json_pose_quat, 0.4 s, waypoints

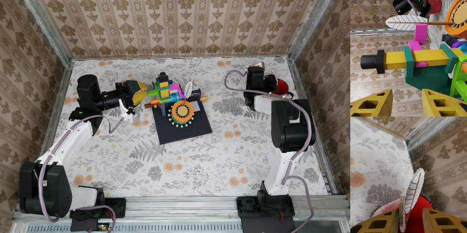R 502 -384 114, 68 -61 -41, -20 -69 69, 22. L 339 124 278, 41 -90 -15, -6 14 -99, 26. Camera -161 0 965, 50 2 -87, 0 -100 -2
{"right": {"position": [0.502, -0.384, 0.114], "rotation": [0.388, 0.837, 0.058, 0.381], "gripper": 0.022}, "left": {"position": [0.339, 0.124, 0.278], "rotation": [0.139, -0.161, 0.741, -0.637], "gripper": 0.026}}

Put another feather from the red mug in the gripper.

{"right": {"position": [0.509, -0.380, 0.110], "rotation": [0.405, 0.846, 0.013, 0.347], "gripper": 0.023}}
